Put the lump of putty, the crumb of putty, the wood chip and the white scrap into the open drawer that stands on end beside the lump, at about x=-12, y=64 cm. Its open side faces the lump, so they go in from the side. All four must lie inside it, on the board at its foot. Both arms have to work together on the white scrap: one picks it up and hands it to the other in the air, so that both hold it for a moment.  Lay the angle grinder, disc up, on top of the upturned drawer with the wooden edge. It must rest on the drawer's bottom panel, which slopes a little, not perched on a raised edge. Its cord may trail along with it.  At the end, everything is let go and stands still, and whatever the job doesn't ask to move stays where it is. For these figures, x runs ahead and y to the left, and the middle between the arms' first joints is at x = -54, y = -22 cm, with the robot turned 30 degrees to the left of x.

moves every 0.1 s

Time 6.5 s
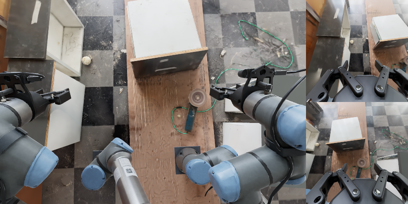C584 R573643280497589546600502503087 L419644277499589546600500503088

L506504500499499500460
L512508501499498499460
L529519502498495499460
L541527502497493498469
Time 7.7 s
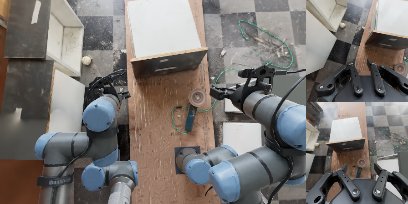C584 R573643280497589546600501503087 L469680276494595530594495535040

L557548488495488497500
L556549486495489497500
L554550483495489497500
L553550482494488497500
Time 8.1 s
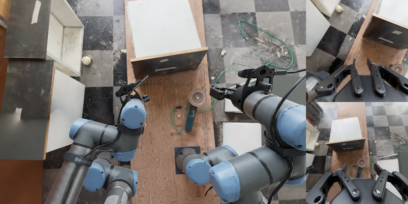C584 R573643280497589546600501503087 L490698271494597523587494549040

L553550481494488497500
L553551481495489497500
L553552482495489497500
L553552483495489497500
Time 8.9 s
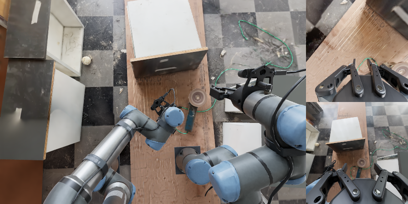C584 R573643280497589546600501503087 L529735259496600508569496572040

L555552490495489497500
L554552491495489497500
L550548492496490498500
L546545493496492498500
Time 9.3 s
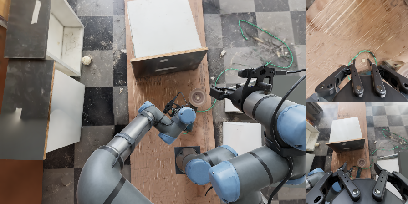C584 R573643280497589546600501503087 L547754255499600502559499581040

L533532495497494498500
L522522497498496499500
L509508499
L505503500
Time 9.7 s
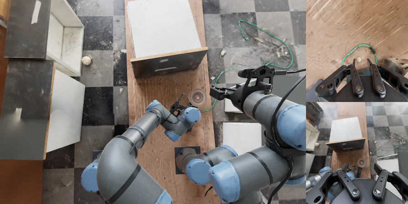C584 R573643280497589546600501503087 L555761254500600500555500584040

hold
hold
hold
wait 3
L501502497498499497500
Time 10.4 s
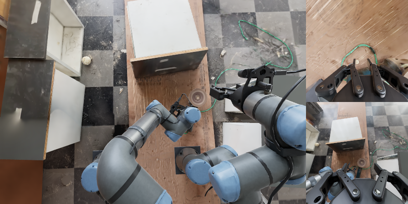C584 R573643280497589546600501503087 L555761254500600500555500584040

L502504494497497495500
L503507488494494490500
L504508485493492487500
L504512486493493487500
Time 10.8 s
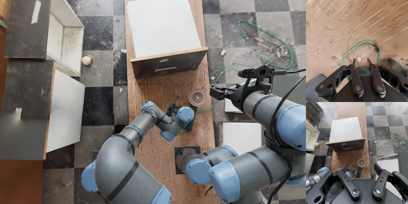C584 R573643280497589546600501503087 L556764250513599493549500587040

L505515490495495491500
L504520494497498496500
L504522496
L503519498
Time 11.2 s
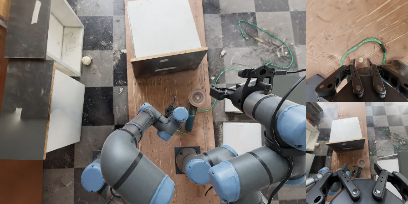C584 R573643280497589546600501503087 L558770247518598490546501589040

L503514498
L501507499
L501503499
hold
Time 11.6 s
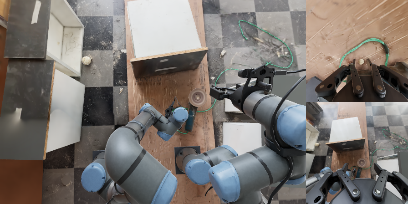C584 R573643280497589546600501503087 L558773247518598490546501589040

hold
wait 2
L501501500500500500460
L501502499500500500460
L501501499500500500461
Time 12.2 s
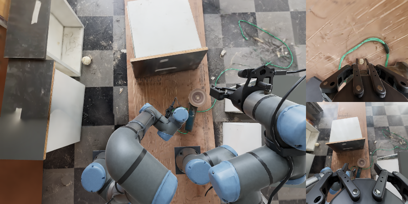C584 R573643280497589546600501503087 L559773247519598490546501589021

L500500500500500500476
L499500500500500500482
L499500500500500500482
R503506503499498499460 L498492500500500500482
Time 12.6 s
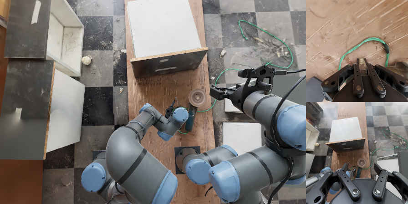C584 R573643280497589546600501503087 L559773247519598490546501589018

R506512505499496499460 L497485501
R513529512497491498460 L488464503
R518541517496488497476 L481450504
R525556523494484495491 L468438504
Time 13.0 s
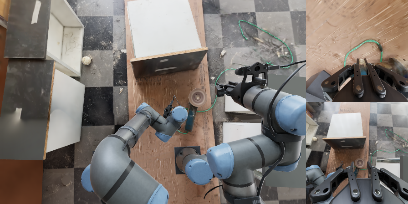C584 R578654285495590543599499515046 L554760248518598490546501589018

R527560524493482495500 L461439503
R529565525493481495500 L452448510501497502490
R529564525493482495500 L450457517502496505490
R528565525493482495500 L443468529504493509490
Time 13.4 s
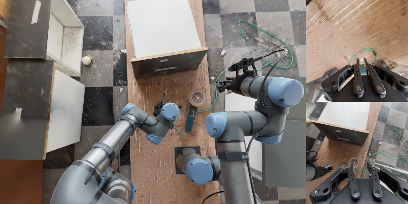C584 R589677294492594533592495538046 L537742252515599492543501590018

R528565524493482495500 L438472536504492511490
R527566524493482495500 L434477541505490512490
R528566523494483495500 L435476541504490512490
R527566523494483496500 L435478541505490512490
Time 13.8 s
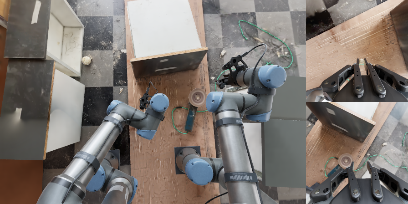C584 R599701302492597523581493558046 L513733266501600498532502595018

R527565523494483496500 L435479542505491513490
R526565524494483496500 L434485544505493513490
R526566524494483495500 L434488545504494513490
R526566523494483495500 L434494546504496514490
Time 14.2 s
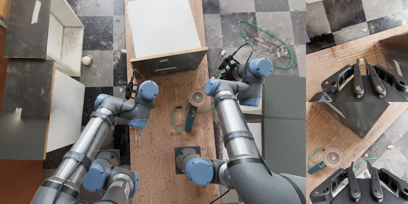C584 R609726311493599513566495575046 L490728283484599503523500597018

R525567522494484495500 L434498546504497515490
R525566522494484496500 L436503548504499515490
R525567522494484496500 L436507549503499515490
R523562520495485496500 L438512549503501515490
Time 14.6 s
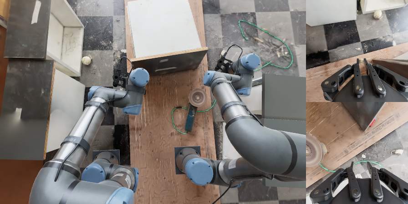C584 R618750318497600505549498587046 L467729300466594508521500598018

R521557518496487496500 L438514549503502515490
R515540513497491497500 L438516549503503515490
R511527509498494498500 L438516549502503515490
R504511504 L439516549502502515490
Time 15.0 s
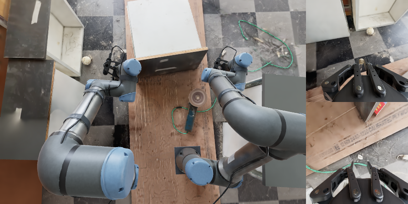C584 R623764323500600501539499592046 L444735319449585512524501597018

R502505501 L440515549502502515490
L441516551503502515490
L441516553503502514490
L443516554503501512490
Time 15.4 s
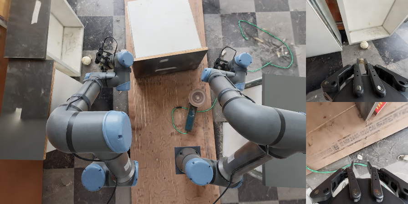C584 R624764323500600501539499592046 L423741338435574517527501596018

L445515555502501512490
L447515557502500511490
L448515558502500510490
L449514560503499509490
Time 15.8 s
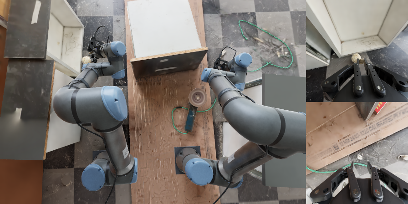C584 R624764323500600501539499592046 L404746360426564519527502596018

L451514560502500508490
L453514561502499508490
L453514561502499507490
L454515559503498507490
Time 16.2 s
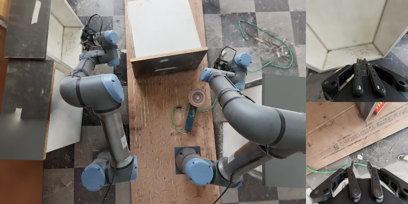C584 R624764323500600501539499592046 L388751382420556521526501597018

L454515558502499507490
L455522545501499505490
L454527533500500503490
L459531517
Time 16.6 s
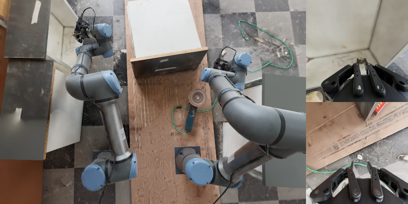C584 R624764323500600501539499592046 L372759399417551521525501597018

L465531511
L478525504
L486519503
L495509501
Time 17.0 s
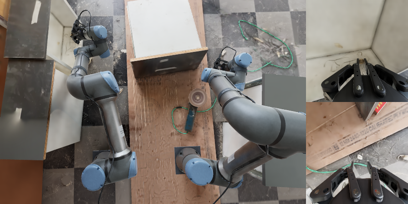C584 R624764323500600501539499592046 L364767401417551521525501597018

L497504500
hold
hold
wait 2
L499499500500499500540
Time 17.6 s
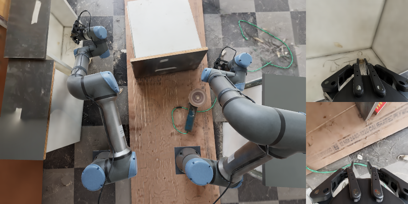C584 R624764323500600501539499592046 L364768401417551521525501597018

L499499500500500500540
L505493499501500500540
L512488497500500500540
L528471491500499500540
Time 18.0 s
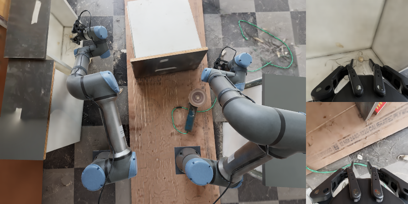C584 R624764323500600501539499592046 L366766400417551521525501597060

L539459485500499501534
L544455467501497501522
L541457454501494500509
L537471437501491500500
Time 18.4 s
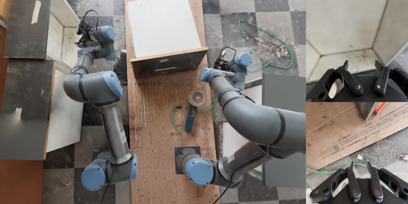C584 R624764323500600501539499592046 L381751386415551517520501598088

L535483431500489500500
L531504432500488500500
L529513439500488500500
L521516457501492500500
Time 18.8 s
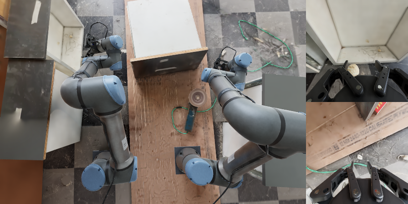C584 R624764323500600501539499592046 L391753362414551504506501600088

L515511471500495501500
L506504488
L503500495
L500498500
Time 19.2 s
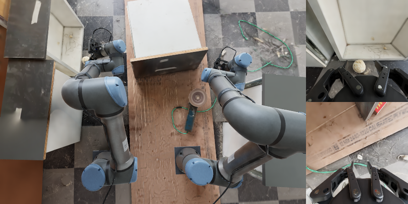C584 R624764323500600501539499592046 L394755357414550502503501600088

L500498501
L500498501
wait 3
R500508501 L498505500
R500516501500502500500 L495512499
R500525501 L489525498
R500527501500503500500 L484535496
